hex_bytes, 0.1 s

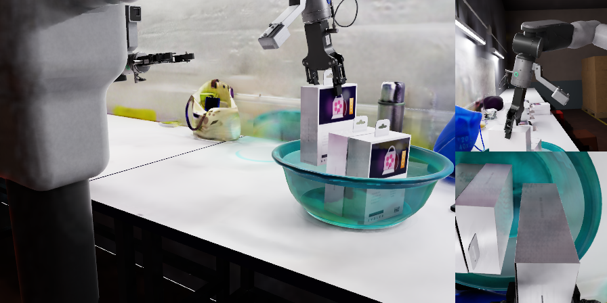R 208 88 889, 25 96 13, -56 4 83, 50. L -121 29 1076, 77 -12 -62, -63 0 -78, 69. Camera 333, 0 25 97, 100 0 0

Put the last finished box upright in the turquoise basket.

8037E684D8077FC810E09800800800800800800029
